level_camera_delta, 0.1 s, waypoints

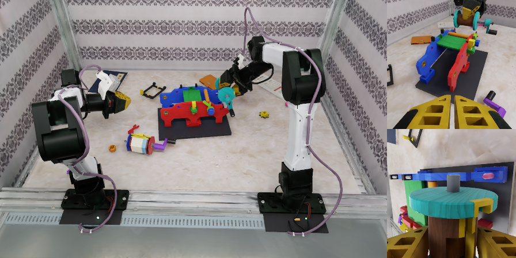R 120 678 938, -68 71 16, 73 69 5, 40. L -221 632 806, 83 30 47, 49 0 -87, 0. Camera 820, 0 69 73, 100 0 0

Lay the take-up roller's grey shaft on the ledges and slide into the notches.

R495498505503499503460 L501499500501500500500
